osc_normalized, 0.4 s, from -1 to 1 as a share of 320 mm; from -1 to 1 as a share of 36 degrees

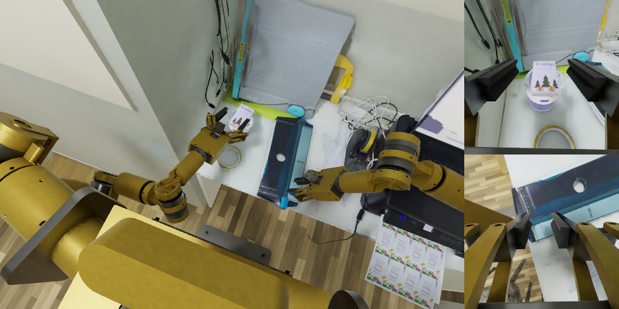R 311 -133 105, 8 36 -93, 97 -25 -1, 30. L 455 127 165, 89 -15 -42, -17 -99 -1, 72. Camera 18 -27 989, 34 13 -93, 36 -93 0

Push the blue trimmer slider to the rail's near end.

[0.027, -0.017, 0.064, 0.012, 0.003, -0.003, 0.00, -0.041, 0.005, 0.048, -0.002, 0.001, 0.001, -0.58]
